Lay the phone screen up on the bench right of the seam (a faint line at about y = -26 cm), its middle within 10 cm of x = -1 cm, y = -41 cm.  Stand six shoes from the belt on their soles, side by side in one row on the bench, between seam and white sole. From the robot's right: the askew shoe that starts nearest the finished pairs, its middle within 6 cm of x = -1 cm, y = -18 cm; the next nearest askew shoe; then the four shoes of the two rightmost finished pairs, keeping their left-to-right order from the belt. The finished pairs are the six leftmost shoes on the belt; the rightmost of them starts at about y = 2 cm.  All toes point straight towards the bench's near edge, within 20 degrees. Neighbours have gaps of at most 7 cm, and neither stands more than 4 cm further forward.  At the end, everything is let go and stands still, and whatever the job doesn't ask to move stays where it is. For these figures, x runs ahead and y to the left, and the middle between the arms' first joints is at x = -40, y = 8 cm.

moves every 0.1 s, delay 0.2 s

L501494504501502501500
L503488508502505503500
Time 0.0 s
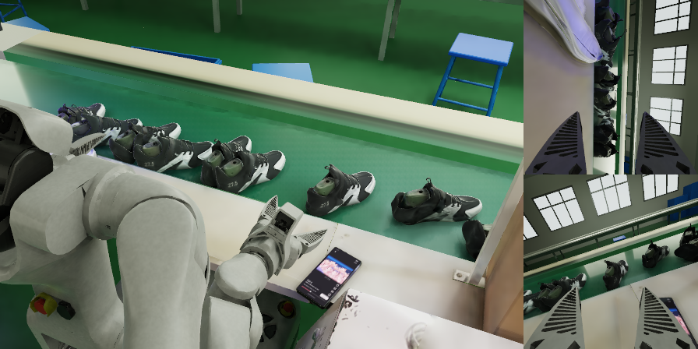C540 R520681427540535585582527450119e474636271 L398681478533537587512407535118e350644321

L509472518506512506493e450521535
L513461527508517509493e435528556
L519457538510524514485
L522456545511529517489
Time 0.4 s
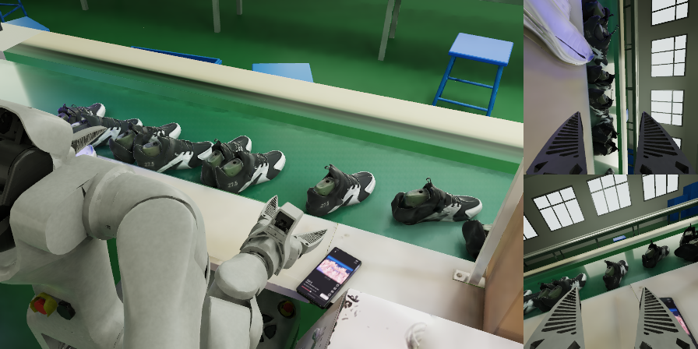C540 R520681427540535585582527450119e474636271 L397675483540537584521407531113e338648331

L523465550510531520484
L522475551508531522489
L517486550506530523484e458431623
L513492549504528524489e477409613
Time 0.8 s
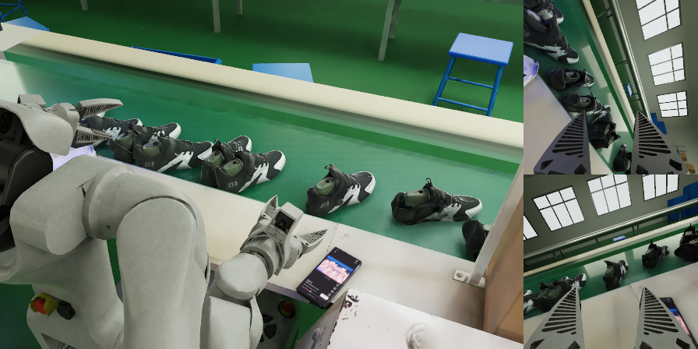C540 R520681427540535585582527450119e474636271 L405663499561541568549413508091e311650371

L510498543501524524486e498403599
L506498540500521524492e517397586
L501495534501516521490e528404562
L497489531503512518494
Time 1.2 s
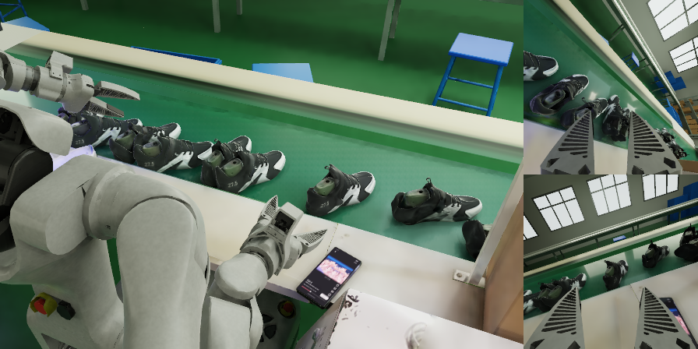C540 R520681427540535585582527450119e474636271 L410664515567560544571431486070e303623411

L497486527504509515494
L501479528504510514500e525514550
L504477531504512517500e534513560
L508477532505515521500e544502566
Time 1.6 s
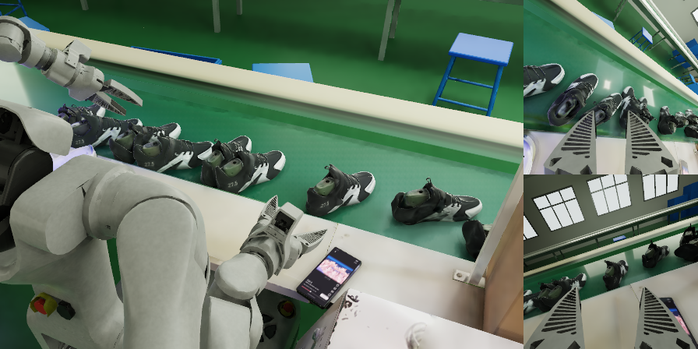C540 R520681427540535585582527450119e474636271 L408670521558574534581447478060e311603429

L507475531506517524500e549481564
L504472532507517525500e550460558
L498469530507516524500e547449546
L491467528507514521500e541433532
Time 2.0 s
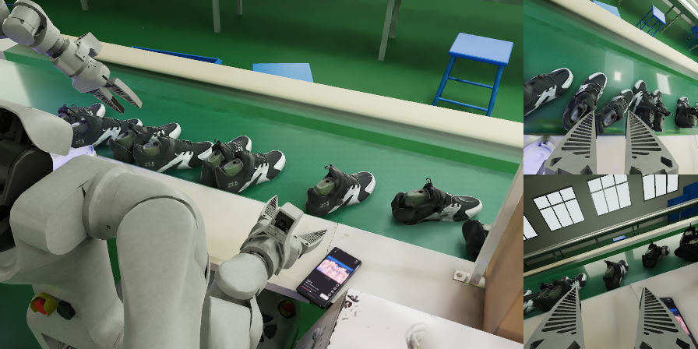C540 R520681427540535585582527450119e474636271 L406673526546585526587462470060e320605443

L488467523506512517500e535422517
L486466520504509514500e534416506
L484467517503508513500e540416500
L481468516502508513500e548419497
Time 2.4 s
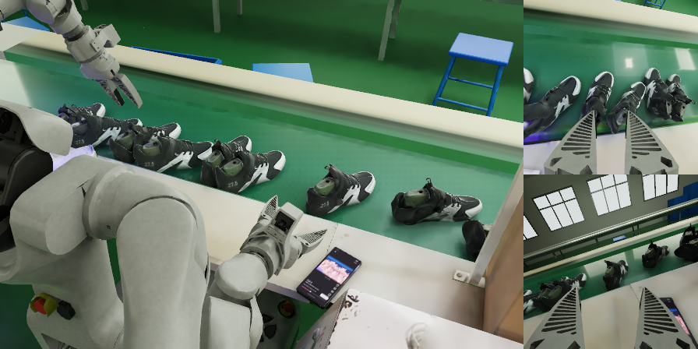C540 R520681427540535585582527450119e474636271 L404673531530593521588482456060e333589455

L480468515501508513500e555428495
L481468515501508512500e558441494
L487482512501508510500e544466497
L495496510501508507500e530486501
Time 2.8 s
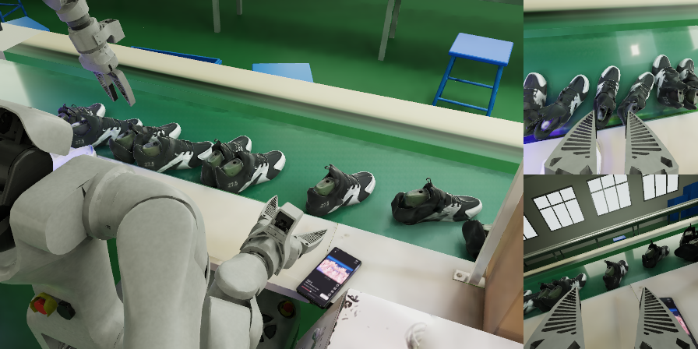C540 R520681427540535585582527450119e474636271 L398671532517597515585493447060e348568456

L500520504500508504500
L501533502500507501500
L501539498500506500500
L500537498500506500500
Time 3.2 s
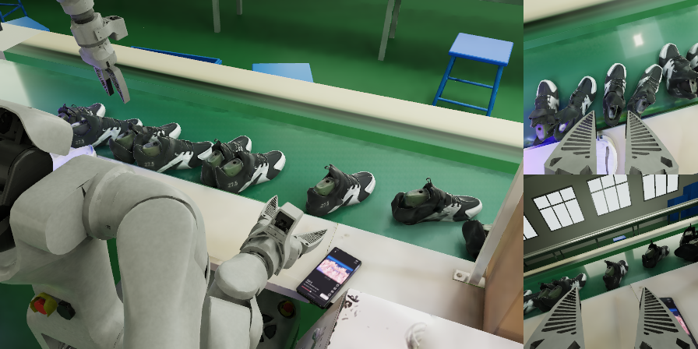C540 R520681427540535585582527450119e474636271 L395672536510598515579501438060e358562457

L500527499499504500500e506504504
L500518498499502500500e509500502
L504502503
L504498502
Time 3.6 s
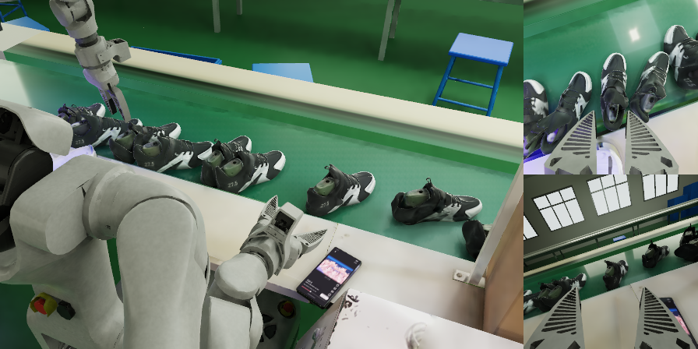C540 R520681427540535585582527450119e474636271 L393686534510599513575501433060e358566459

L502499501
L502499501
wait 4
L503507501
L505514501
L507527502500501500500
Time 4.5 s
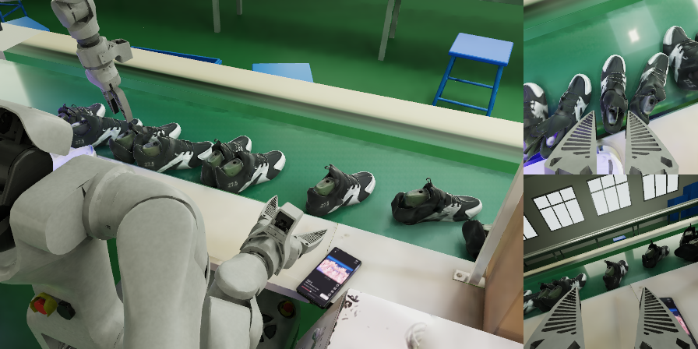C540 R520681427540535585582527450119e474636271 L395686535511598514574501433060e359566459

L509536503
L507536502499501500500
L504532501
L502521501
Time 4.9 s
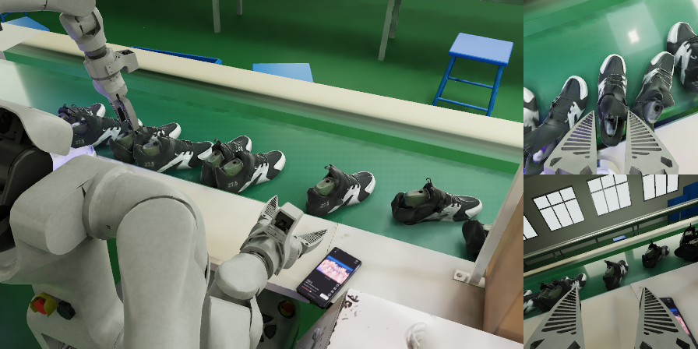C540 R520681427540535585582527450119e474636271 L398696537512598514573501432060e362571462

L501513500
L500506500500501501491
L500506501501501501491
L498503501501501501460e501499500
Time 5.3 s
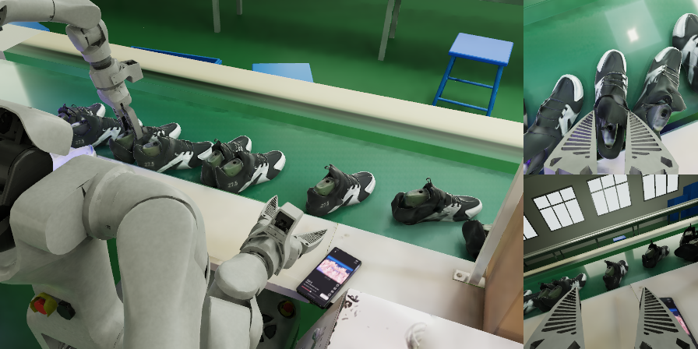C540 R520681427540535585582527450119e474636271 L399703537512598513573500432057e364575464

L497503502501500501460
L497503502501500501473
L497502498500500501485
L498500499500500500485
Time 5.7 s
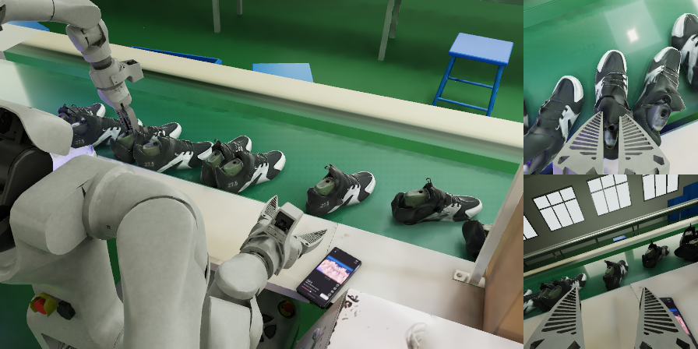C540 R520681427540535585582527450119e474636271 L399702537512598514573501431027e364574464

L498501498499500500485
L499500500
L500498503
L502493506
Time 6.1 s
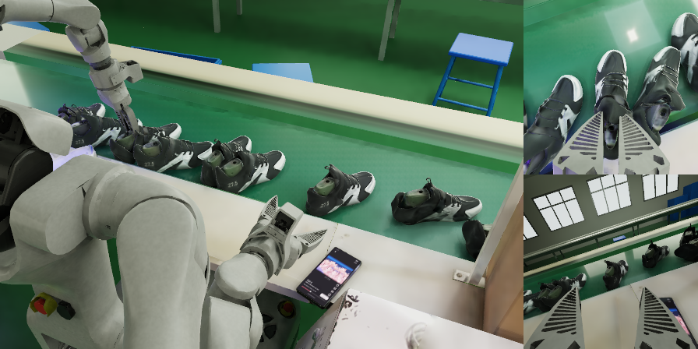C540 R520681427540535585582527450119e474636271 L399702537512598514573501431028e364574464

L504489508
L504482507
L503478504
L501478503
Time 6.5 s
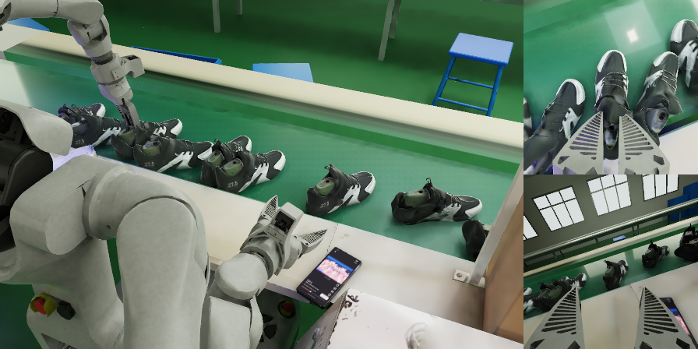C540 R520681427540535585582527450119e474636271 L400699539512598513573500431028e367573464

L500482503
L499490501
L499496501
hold
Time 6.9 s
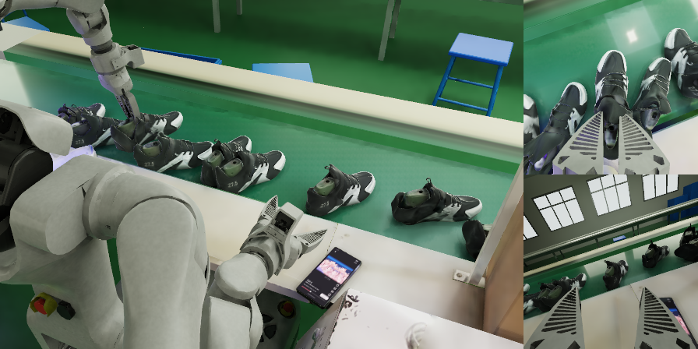C540 R520681427540535585582527450119e474636271 L401692540512598513573500431028e369571463

hold
hold
hold
hold
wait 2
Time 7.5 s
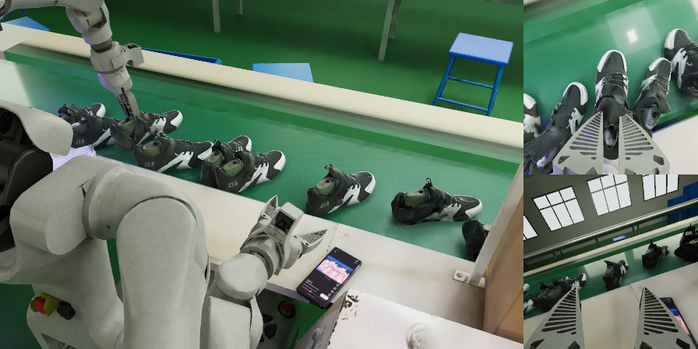C540 R520681427540535585582527450119e474636271 L401692540512598513573501431028e369570463

hold
L500492499
L499485498
L499468494501502500490
L499455491501503500490
L501444489503510499490
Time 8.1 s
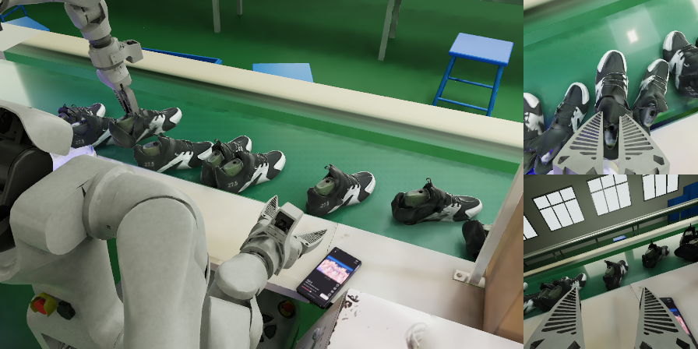C540 R520681427540535585582527450119e474636271 L400687539511598513572501431028e368567461

L502440486505516499490
L506448484505524498490
L509458484506530498490
L510475482504533499490
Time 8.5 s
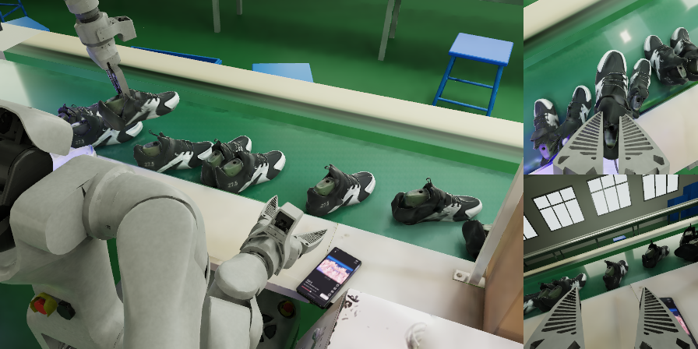C540 R520681427540535585582527450119e474636271 L399667534513598515559504419028e361556453

L512486482503535500490
L510495483503536501490
L510497483502536501490
L509499482501536502490
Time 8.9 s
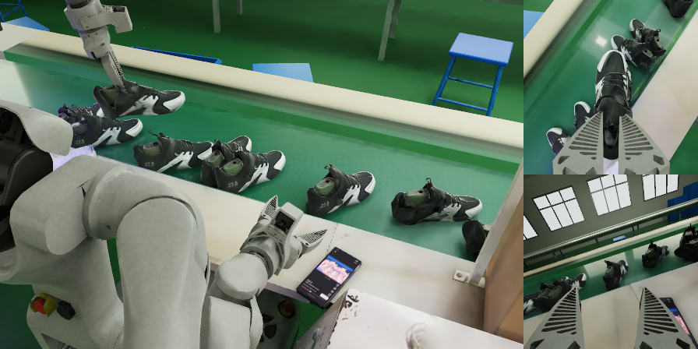C540 R520681427540535585582527450119e474636271 L401659528519597512515510402028e353550447

L508500482502536502490
L506501481502536502490
L506502479501536502490
L501506477500536502490
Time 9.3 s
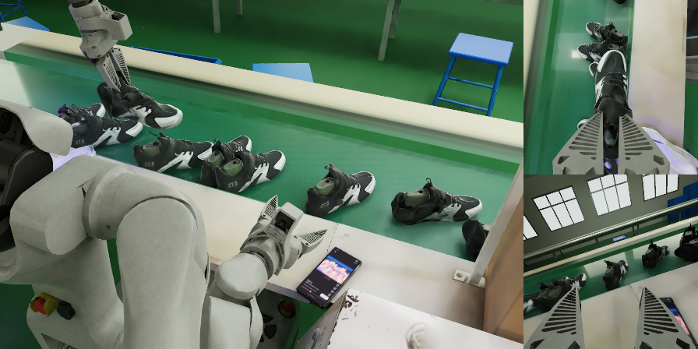C540 R520681427540535585582527450119e474636271 L403658522519598505464512407028e350550446

L497510474499536503490
L492514471499535503490e506502504
L490516469498536503490e508500503
L489512469499537503490
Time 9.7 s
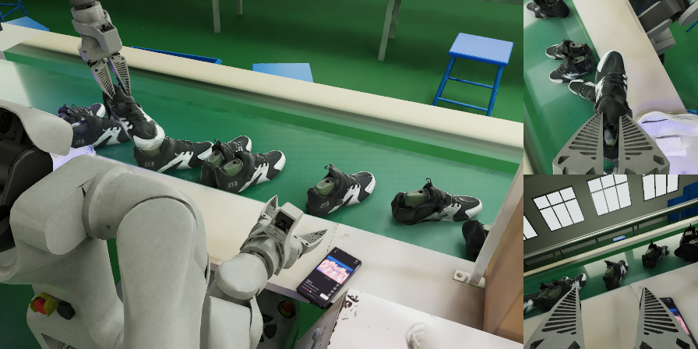C540 R520681427540535585582527450119e474636271 L402660513515599497423510437028e349552447

L490514469499536503490
L488519468497536504490e511503506
L489522469496536503490e516503508
L487525474496533503490
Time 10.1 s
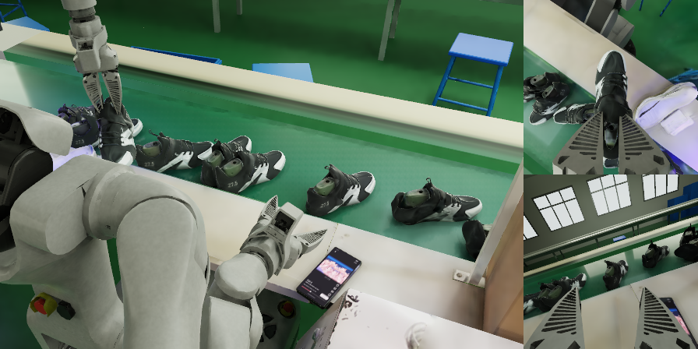C540 R520681427540535585582527450119e474636271 L398665502507599491401505484028e351554449

L488529477495530503490
L491534482495522502490
L493537485495514502490e506519514
L496535490496507501490e504517512
